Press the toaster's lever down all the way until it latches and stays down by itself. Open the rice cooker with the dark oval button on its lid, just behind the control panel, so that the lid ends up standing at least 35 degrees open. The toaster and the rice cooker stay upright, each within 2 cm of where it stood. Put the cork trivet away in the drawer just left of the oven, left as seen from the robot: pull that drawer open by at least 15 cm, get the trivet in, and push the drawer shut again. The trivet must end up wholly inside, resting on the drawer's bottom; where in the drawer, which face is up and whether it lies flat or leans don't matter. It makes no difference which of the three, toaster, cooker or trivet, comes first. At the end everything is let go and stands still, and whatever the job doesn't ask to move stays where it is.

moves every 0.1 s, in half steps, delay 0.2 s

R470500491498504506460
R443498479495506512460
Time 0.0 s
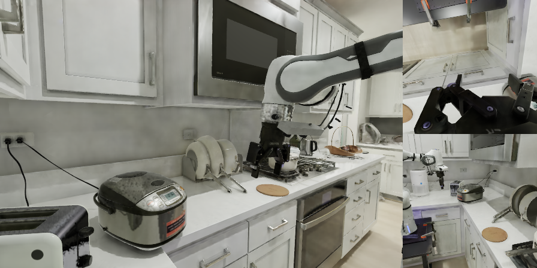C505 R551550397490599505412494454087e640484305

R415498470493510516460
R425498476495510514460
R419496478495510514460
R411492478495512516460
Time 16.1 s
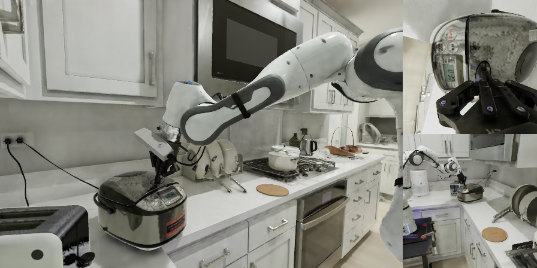C505 R464558418467590528425457550000e594479358

R506530494
R506534492494500498500
R508536492494498498500
R508538492494498496500
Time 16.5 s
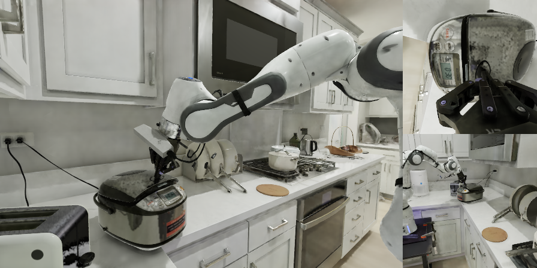C505 R463555419466589529426455550000e595478357

R508538492494498496500
R508540492494498496500
R529510477494498496500
R550482464494498496500
R577452450494498496500
R597428443
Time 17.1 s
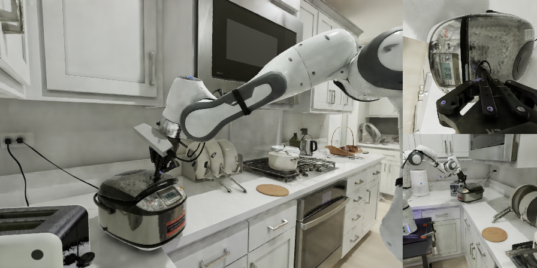C505 R464554418466589529426455550000e595478355

R610428457504502498500
R619436476506504498500
R623454492508506500500
R622478512506508502500
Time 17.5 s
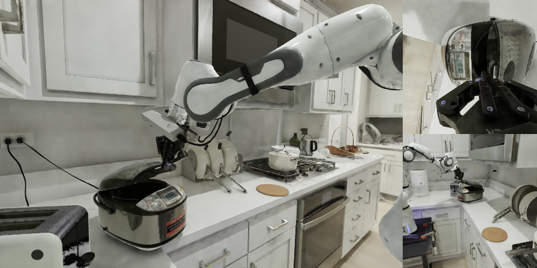C505 R471546412466591524425458552000e599475343

R617498524506508504500
R615512530504508504500
R587514524504506504500
R581516526504506506500
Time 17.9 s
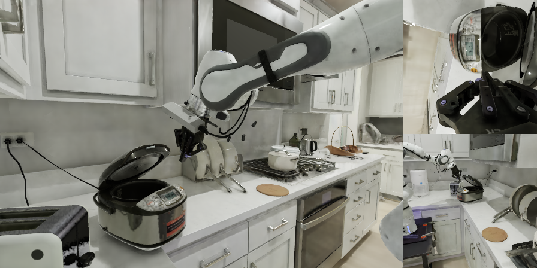C505 R486540413467590528428457554000e606474327

R579516528503506510500
R586516536505506512500
R573512532505504510500
R572514534505504510500
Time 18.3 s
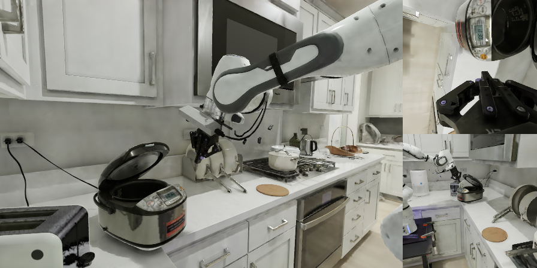C505 R500542418469591529431458558000e610475321

R574514534505504510500
R580518540507506510500
R566514533507504510500
R566516535507504510500
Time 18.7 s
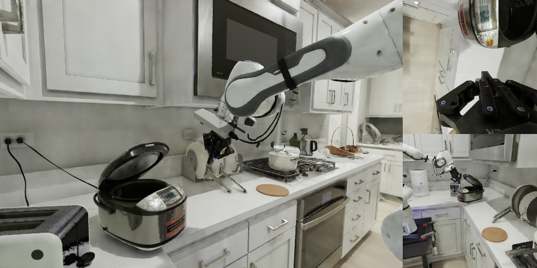C505 R511544424469590530434456561000e613476317

R570516540507504510500
R578520548507504510500
R564516539506502508500
R564518543506502508500
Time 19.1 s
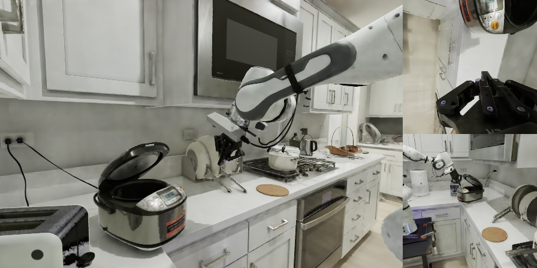C505 R519546428468589532436455562000e615476316

R566520547508502508500
R573522556508504508500
R562520547508502508500
R562522551508502506500
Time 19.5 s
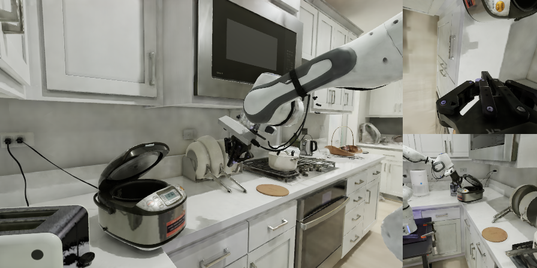C505 R530550436468589533439453564000e617476316

R561524557508502506500
R567528565508502506500
R555524557506502506500
R557528561506502506500
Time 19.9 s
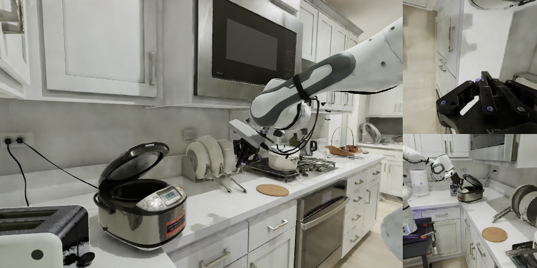C505 R539552442467588535440452564000e618476318

R559528563508502506500
R567530571508502506500
R555526559508502504500
R557528561508502504500
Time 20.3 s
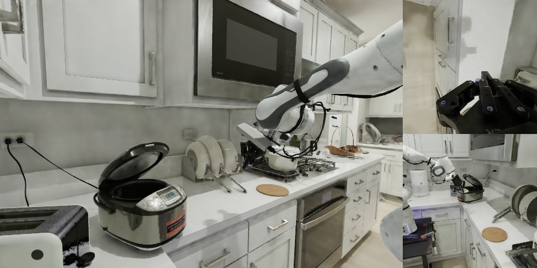C505 R548556450467587536442451565000e618475322

R559528563508502504500
R567528571508502504500
R557524561508502504500
R559524567508502504500
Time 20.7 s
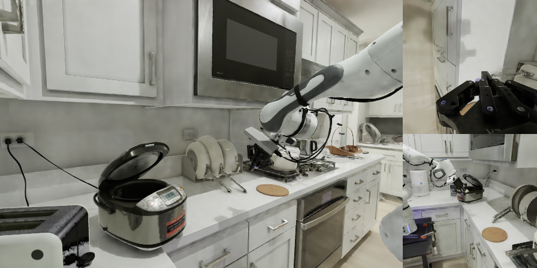C505 R556560457466587537443450565000e618474327

R559522571508502504500
R566524577508502504500
R555520567508502502500
R557522571508502502500
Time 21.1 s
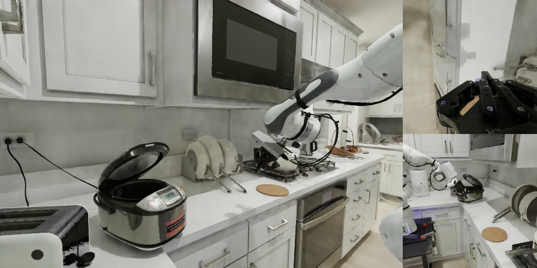C505 R565563465466586538444449565000e618473332

R558524573508504502500
R566526579508504502500
R557522569508504502500
R559524571508504502500
